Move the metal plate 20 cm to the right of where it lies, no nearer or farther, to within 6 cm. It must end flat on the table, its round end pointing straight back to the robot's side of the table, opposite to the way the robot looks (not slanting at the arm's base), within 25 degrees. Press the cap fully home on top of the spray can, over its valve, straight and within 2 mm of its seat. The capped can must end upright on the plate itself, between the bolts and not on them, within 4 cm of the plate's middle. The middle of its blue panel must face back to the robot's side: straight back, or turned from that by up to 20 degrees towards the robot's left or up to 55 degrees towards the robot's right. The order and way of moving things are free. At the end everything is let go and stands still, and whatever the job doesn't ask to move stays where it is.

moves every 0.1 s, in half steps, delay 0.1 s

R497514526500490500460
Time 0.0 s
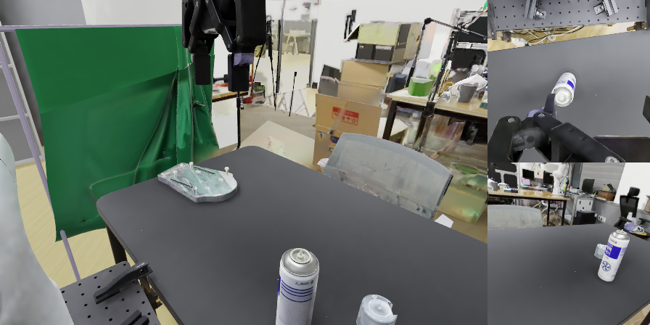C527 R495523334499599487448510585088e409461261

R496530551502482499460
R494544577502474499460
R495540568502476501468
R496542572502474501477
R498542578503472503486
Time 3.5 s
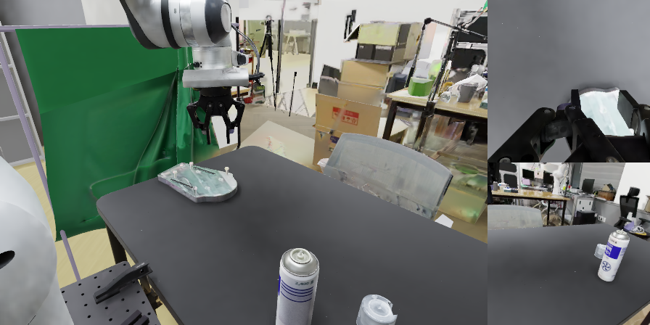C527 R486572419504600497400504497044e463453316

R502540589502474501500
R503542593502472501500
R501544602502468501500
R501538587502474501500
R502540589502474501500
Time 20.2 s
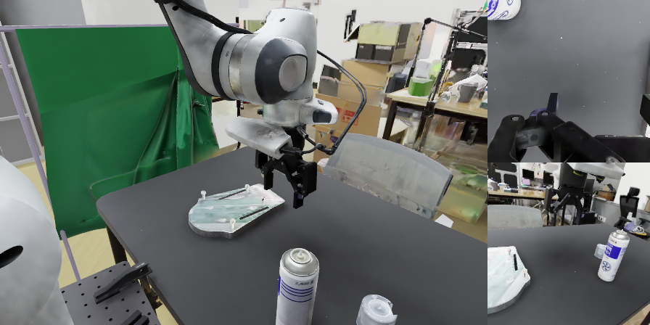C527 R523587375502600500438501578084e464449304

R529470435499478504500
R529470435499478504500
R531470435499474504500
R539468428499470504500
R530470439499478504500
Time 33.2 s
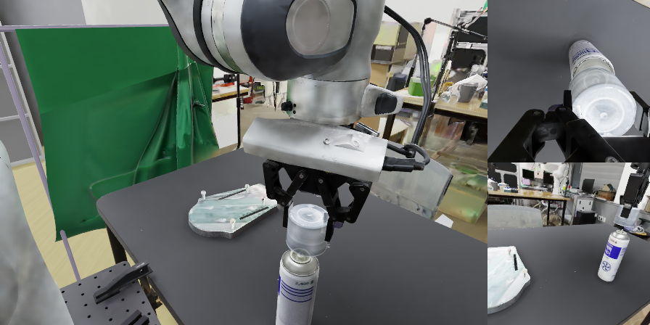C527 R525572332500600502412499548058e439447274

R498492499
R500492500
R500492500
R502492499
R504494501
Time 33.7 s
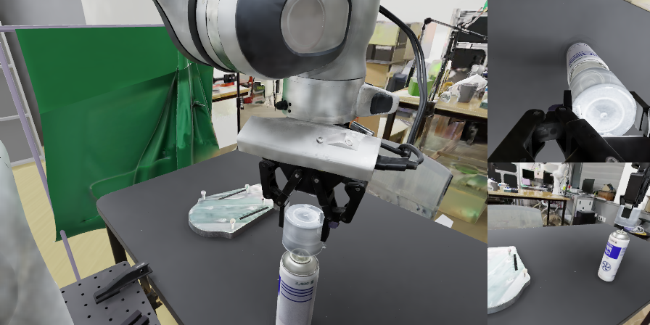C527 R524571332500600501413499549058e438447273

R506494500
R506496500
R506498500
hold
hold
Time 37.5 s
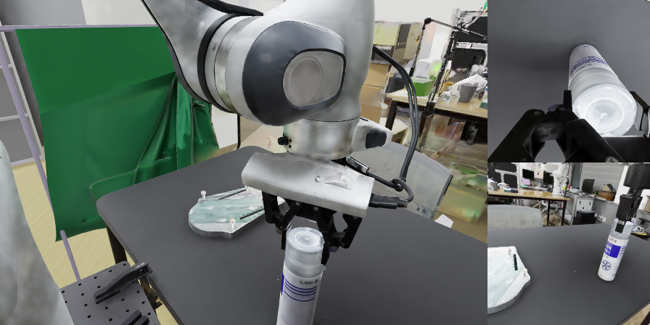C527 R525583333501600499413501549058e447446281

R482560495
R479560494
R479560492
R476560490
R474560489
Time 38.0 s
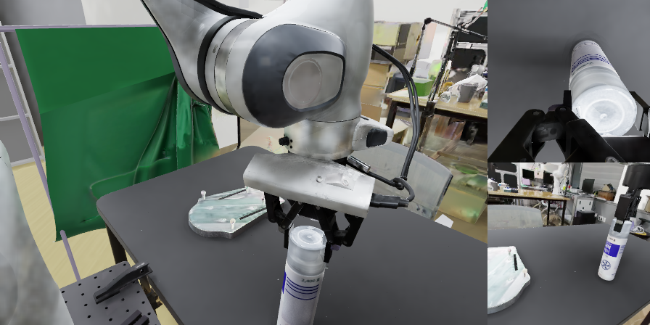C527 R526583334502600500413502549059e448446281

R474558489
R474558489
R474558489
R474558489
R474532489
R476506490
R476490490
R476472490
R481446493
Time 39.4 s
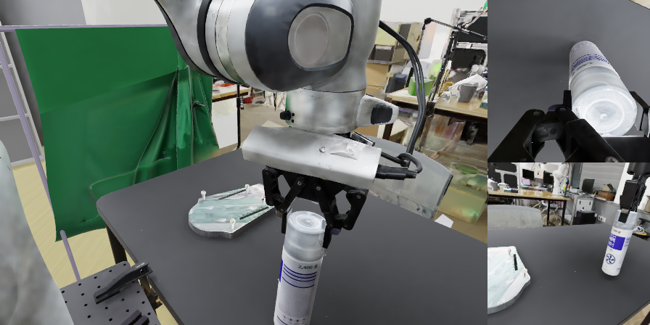C527 R525575333499600499413500549059e442447276

R491488497
R491488497
R491488498
R493490498
R493494498
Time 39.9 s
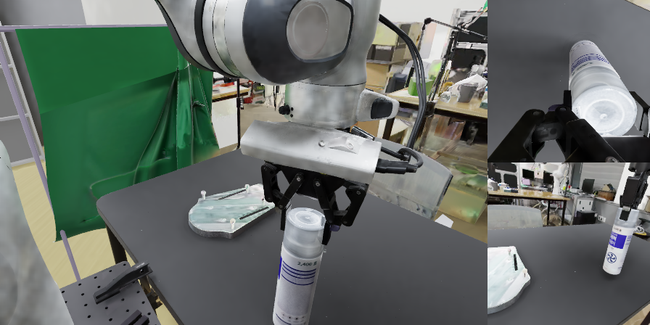C527 R524573332499600499413500549059e441447275

R496500499
R496502499
hold
hold
hold
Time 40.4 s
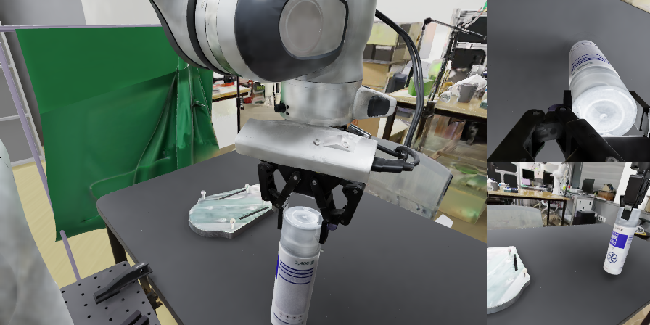C527 R523573332500600500413500549059e439447274

R503502503
R503502503
R503502503
R503502503
R503502503
R503502503
R503502503
R503502503
R503502503
R503502503
R503502503
R497492520499486498490
R492484538499470498490
R487476554500456500490
R483472563500446500490
R480470565501442502490
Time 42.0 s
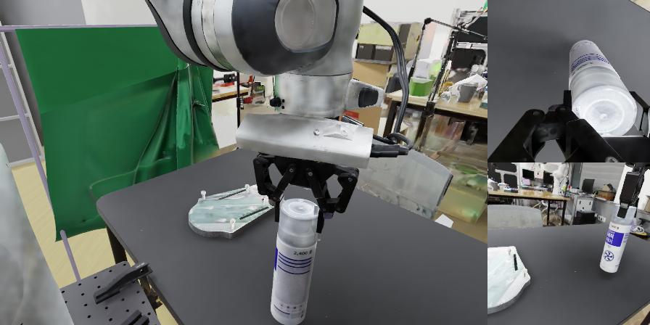C527 R522571337502600500408502538059e439447274

R477472563499440504490
R475474564497440505490
R475474564497440505490
R474478566497440505490
R474480566498440507490
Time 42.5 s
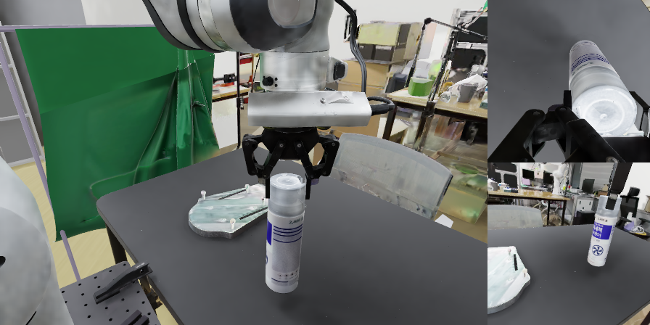C527 R519567349503600501400503505059e442447274

R474482566498440507490
R476484566496440507490
R476486566495440506490
R476488568495440506490
R476490568497440505490
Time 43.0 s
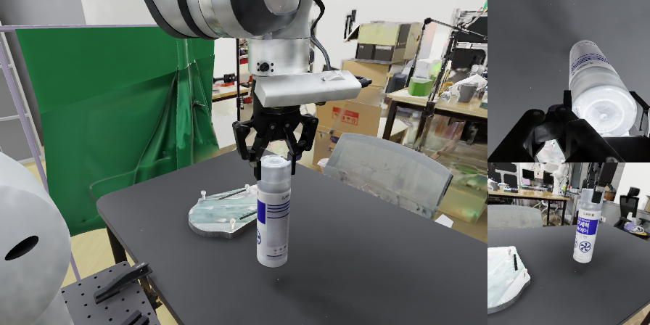C527 R515564362503600501405503470059e446446278

R476492568497440505490
R476494568497440505490
R476494568497440505490
R477496570495440506490
R477496570495440506490
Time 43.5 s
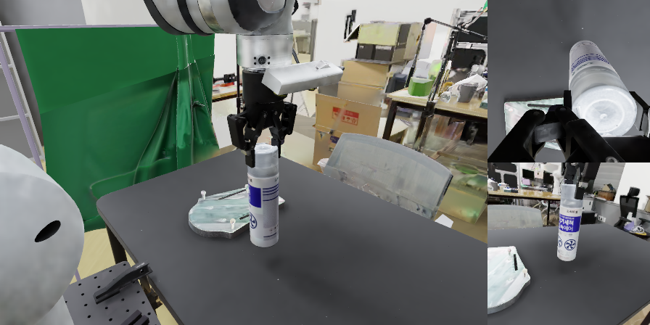C527 R511563374502600502421503439059e450446284

R479496569495440504490
R479496569497440503490
R479496569497440503490
R479496569497440505490
R479496569495440506490
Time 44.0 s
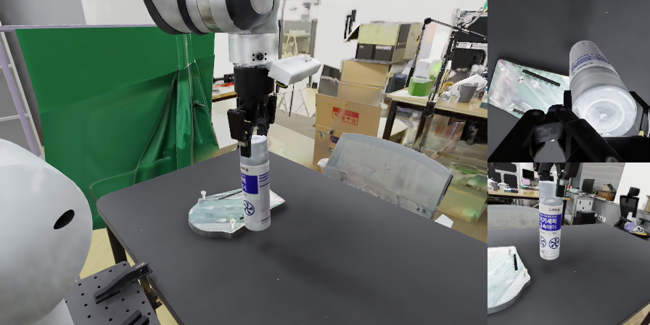C527 R507564387502600502447503415059e454446293

R479496569495440506490
R479498569495440504490
R477498570497440503490
R477498570497440503490
R479500569497440503490
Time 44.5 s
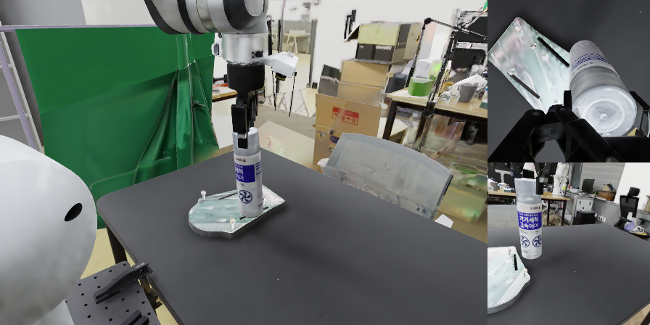C527 R503564400502600502480502402059e456448302

R479500569495440504490
R481502568495440504490
R485500548495458504490
R488502543497460503490
R489500539497462503490
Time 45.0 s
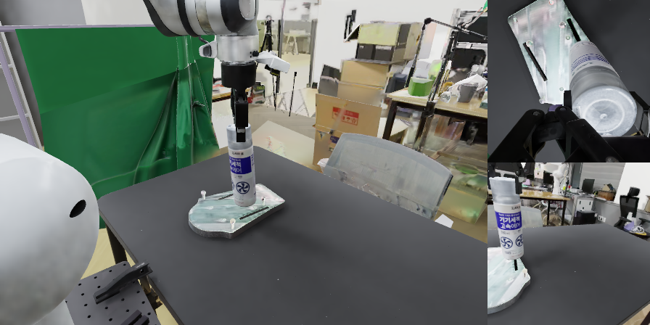C527 R500566412502600502511502401059e458450310

R488498537497462503490
R490496528497472503490
R490496524497474503490
R491498519495476504490
R491496519495476504490
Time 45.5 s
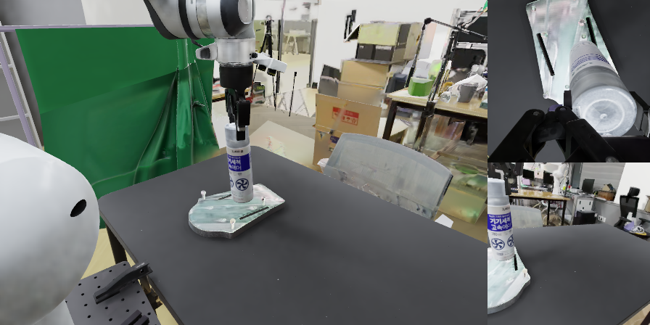C527 R498567418501600502528502404059e460452315

R491496519497478503490
R493496519497478503490
R493496517496478501490
R492496515496480501490
R494494508496486501490
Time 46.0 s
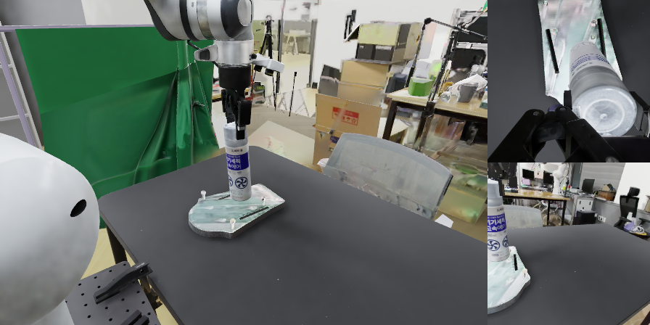C527 R497568422501600502538501407059e460453318

R497492503496490501490
R499492498496492501490
R499490498496492501490
R499490496496492501490
R499490498496494501490
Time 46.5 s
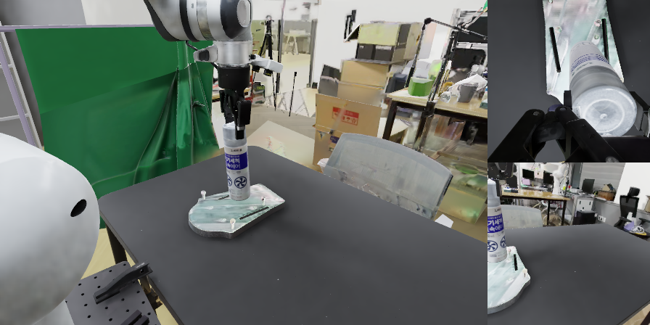C527 R496569423500600501541501409059e461454319

R499494498
hold
hold
hold
hold
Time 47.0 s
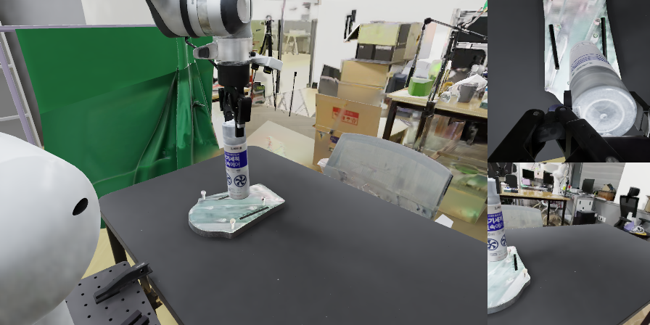C527 R496567423500600500543500410058e461454319

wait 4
R500512500
R501524502
R501536502
R501540502
R502534506
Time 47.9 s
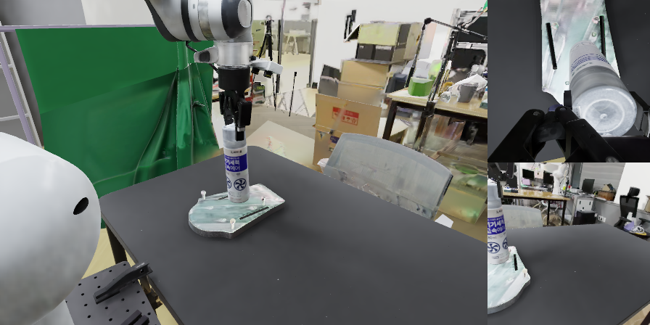C527 R496570422499600498543499410058e461454321

R502530506
R500526506506500498490
R499522504506500498490
R499520502506500498490
R498520501
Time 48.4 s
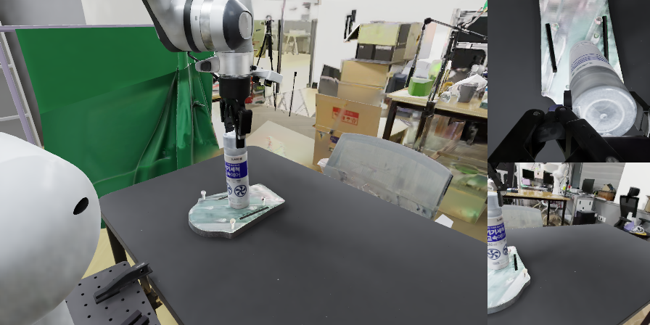C527 R496575423499600498543498410058e462456323

R498522501
R498518499
R498512499
R498508499
R498508499
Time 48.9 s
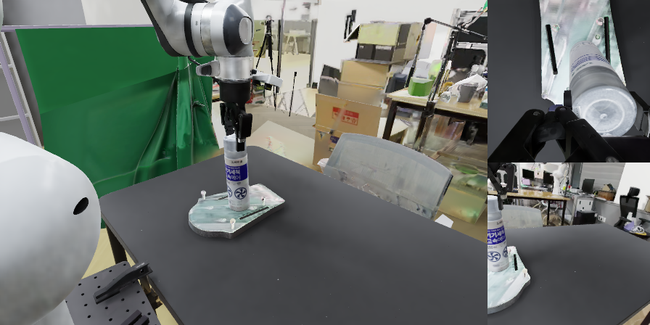C527 R497577423499600498543499410058e462456324

R498508499
R498508499
R497508497
R496508495
R496508493
R496508493502500499521
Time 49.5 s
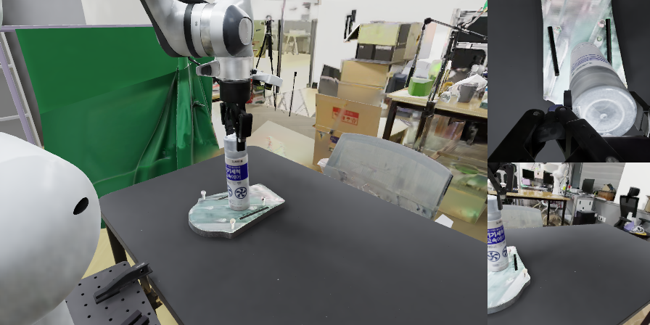C527 R497577423500600499543500410058e462456324

R496508495502500499521
R496508495502500499521
R496506495500500500516
R497502497500500500507
hold
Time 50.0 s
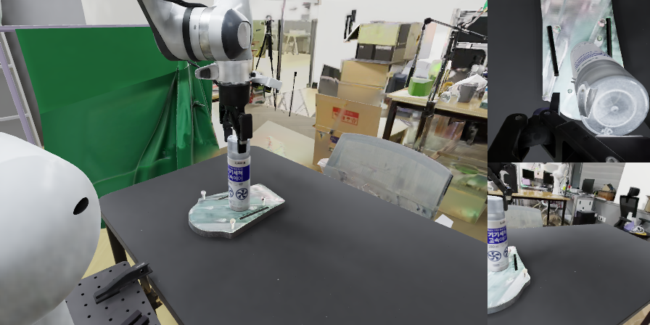C527 R496579423500600500543500410080e462456324

R500496500
R502496499
R502496499
R504496499
R504496499
R502496499
hold
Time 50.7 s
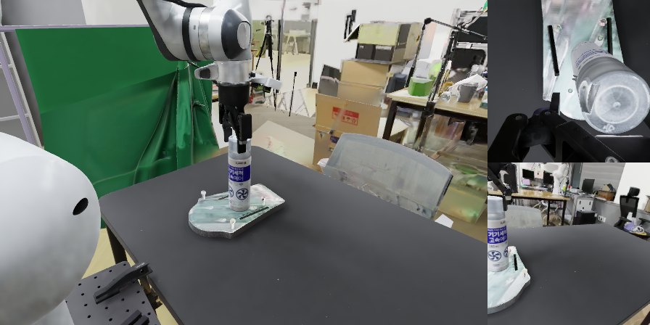C527 R496578423500600500543500410080e462456324

hold
hold
hold
R501476498498500501508
R501452498498500501508
R501422496498500501507
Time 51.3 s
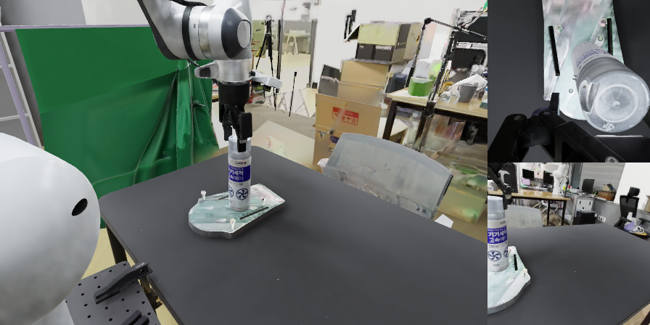C527 R496577423500600501543501410085e462456323

R499398496
R499382496
R499374498
R499410498
R499450498
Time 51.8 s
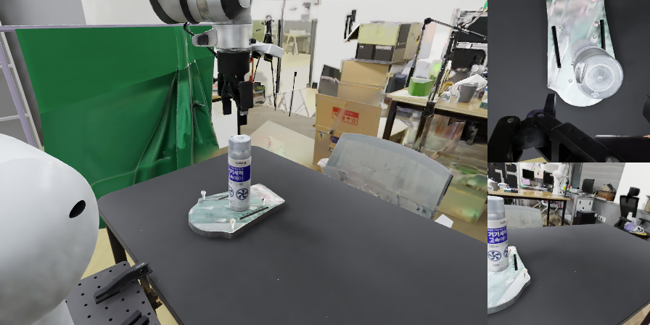C527 R496558423500600502543501410088e459452316

R499486498
hold
R501506502
R501506502
R501506504
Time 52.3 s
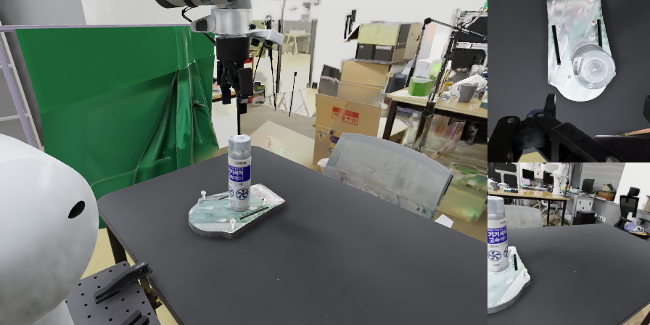C527 R496554422500600501543501410088e459451313

R502504508
R502502508
R502500508
R501500504
hold
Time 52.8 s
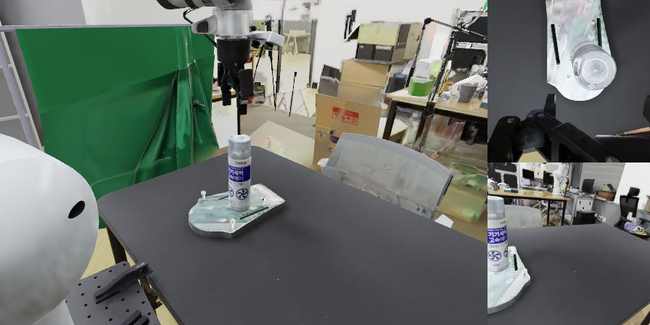C527 R496554423500600500543500410088e459452315

hold
hold
hold
hold
hold
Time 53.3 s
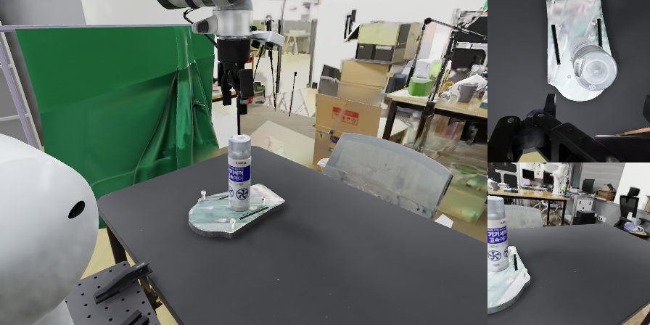C527 R496554423500600500543500410088e459452315

hold
hold
hold
hold
hold
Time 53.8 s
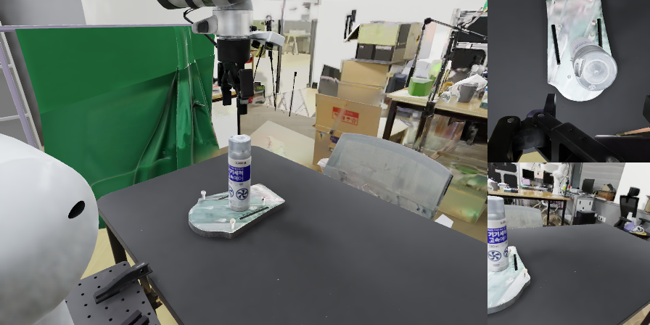C527 R496554423500600500543500410088e459452315

hold
hold
hold
hold
hold
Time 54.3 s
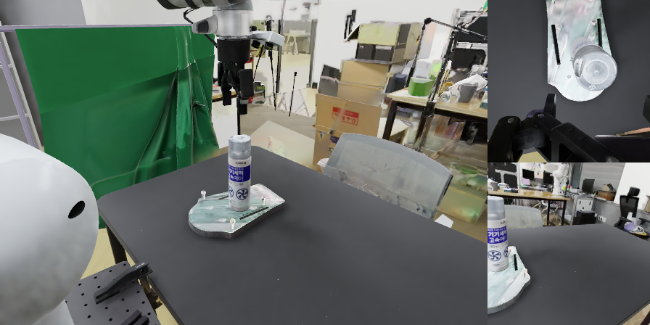C527 R496554423500600500543500410088e459452315

done
